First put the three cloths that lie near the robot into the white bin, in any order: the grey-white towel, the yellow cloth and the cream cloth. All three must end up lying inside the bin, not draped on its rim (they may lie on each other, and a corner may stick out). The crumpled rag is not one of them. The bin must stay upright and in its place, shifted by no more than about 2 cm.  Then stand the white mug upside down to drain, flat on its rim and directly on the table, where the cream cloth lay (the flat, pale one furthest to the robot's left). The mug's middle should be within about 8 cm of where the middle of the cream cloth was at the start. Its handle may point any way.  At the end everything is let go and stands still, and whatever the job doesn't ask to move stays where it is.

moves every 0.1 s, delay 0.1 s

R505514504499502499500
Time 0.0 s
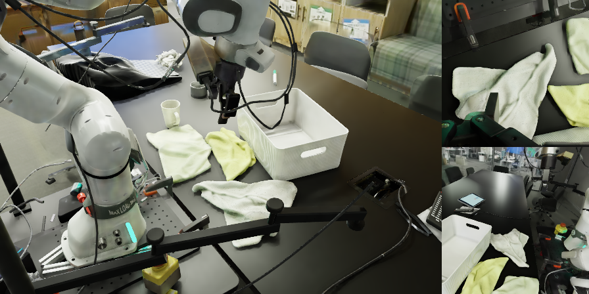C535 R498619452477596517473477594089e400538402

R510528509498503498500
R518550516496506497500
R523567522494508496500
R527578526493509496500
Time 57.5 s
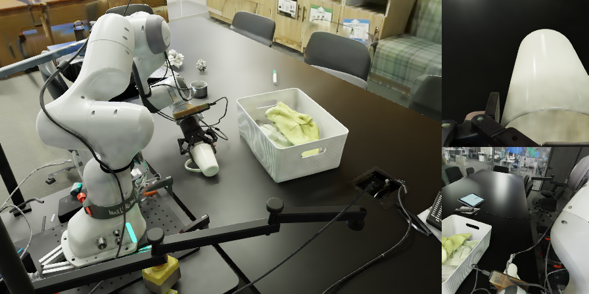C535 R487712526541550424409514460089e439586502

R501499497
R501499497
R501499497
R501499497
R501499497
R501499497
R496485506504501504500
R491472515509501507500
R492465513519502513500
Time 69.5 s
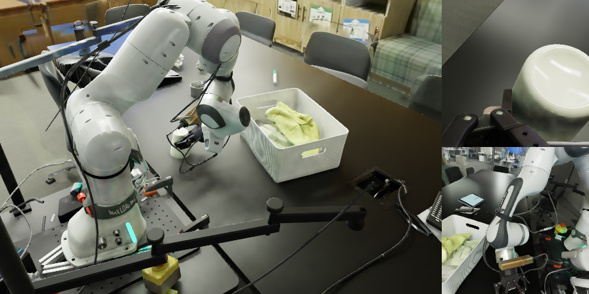C535 R461706550431557546550491586068e488566464

R500502499500500500522
R499500500500500500513
R498497501
R498495502
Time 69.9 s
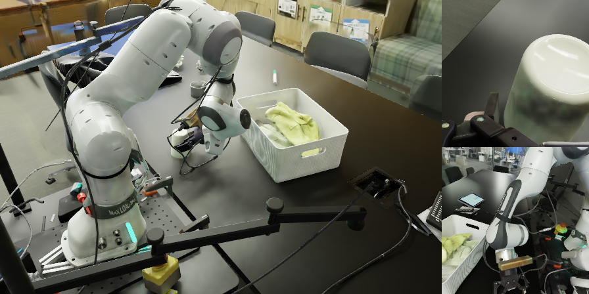C535 R462708550431557546551492586089e489567465

R499495501
R499495501
R499495500
R499496499
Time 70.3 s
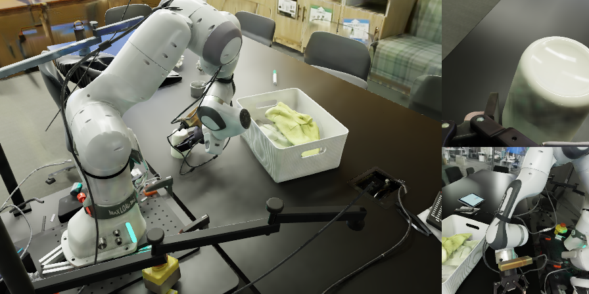C535 R461707550431556546550491586089e489567465

R500496499
R500497498
R509491491
R517484485
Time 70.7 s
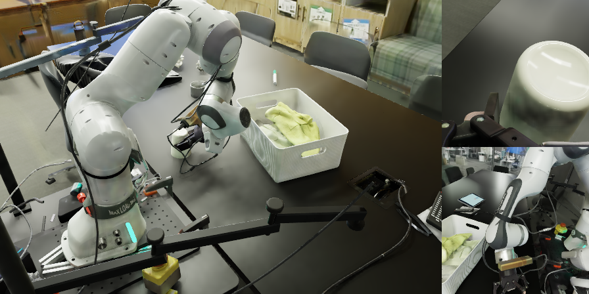C535 R461707551432557546550490586089e488566464

R530468475
R539454467
R535441467
R527433470
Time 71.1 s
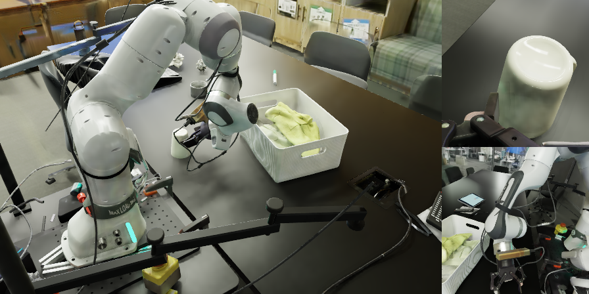C535 R470699547433557548551489585089e486561460

R513440475498498502500
R504449480497497501500
R498469483497497501500
R495485486497497501500
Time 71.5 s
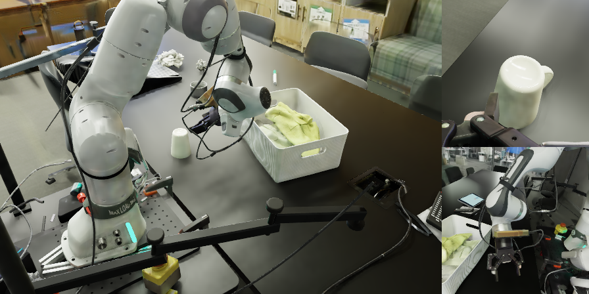C535 R477682544433556549552488585089e480550452

R495496487497498502500
R496501489497498503500
R497501491498498503500
R498500492498498502500
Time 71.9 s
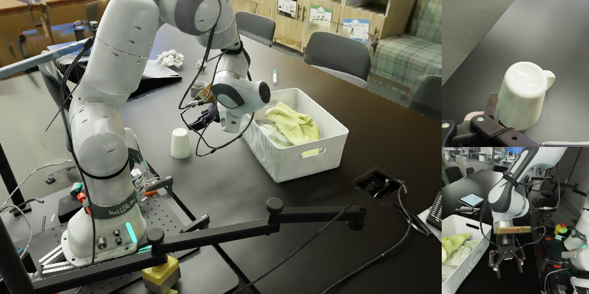C535 R476679542433557548551489585089e477547451

R500500494
R500500496
R501500498
hold
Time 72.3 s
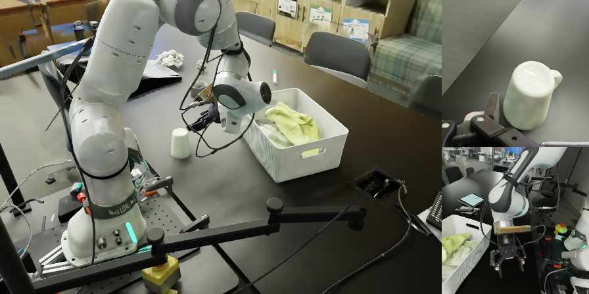C535 R476679540432557546550491586089e477547451

hold
hold
hold
hold
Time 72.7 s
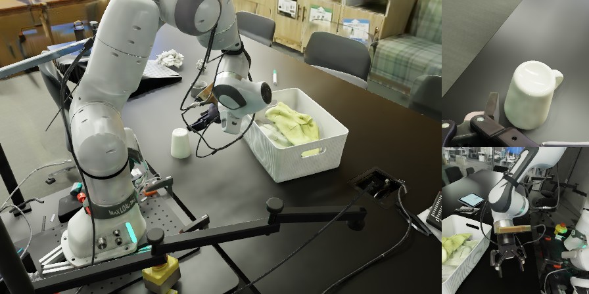C535 R476679540432557546550491586089e477547451

hold
hold
hold
hold
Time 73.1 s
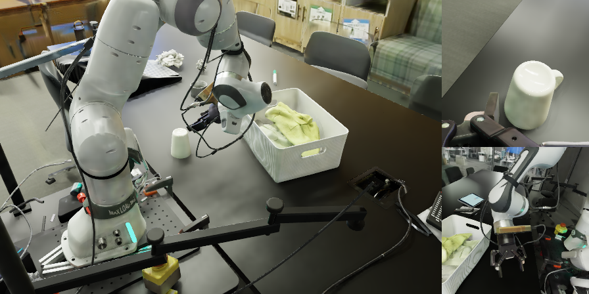C535 R476679540432557546550491586089e477547451

hold
hold
hold
hold
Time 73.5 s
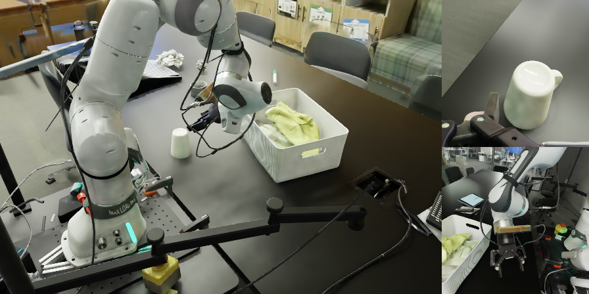C535 R476679540432557546550491586089e477547451

done
